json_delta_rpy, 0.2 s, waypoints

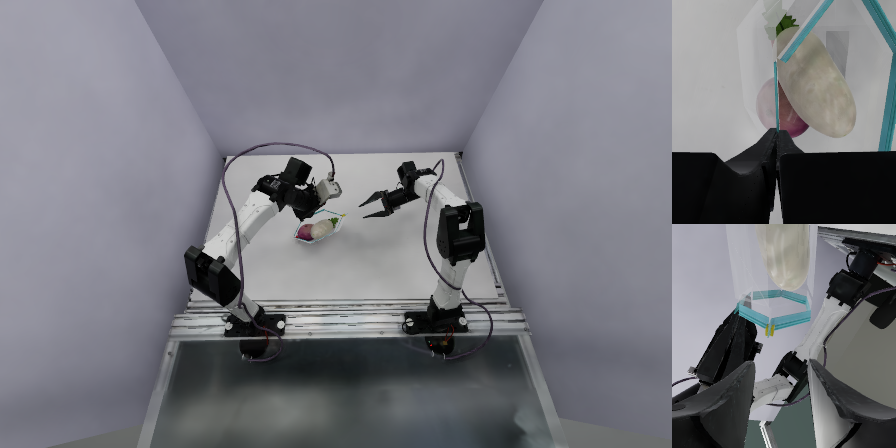R 337 -76 190, -12 88 -45, -82 -35 -45, 38. L 317 105 211, 31 -42 -85, -90 -41 -12, 1. Camera -152 13 951, 50 1 -87, -1 -100 -2

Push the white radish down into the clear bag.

{"right": {"position": {"x": -1.8, "y": 0.1, "z": -1.8}, "rotation": {"roll": -0.8, "pitch": -0.4, "yaw": 0.0}, "grip": 0.42}, "left": {"position": {"x": -5.3, "y": 2.7, "z": -1.8}, "rotation": {"roll": 1.9, "pitch": 0.4, "yaw": -1.4}, "grip": 0.00}}
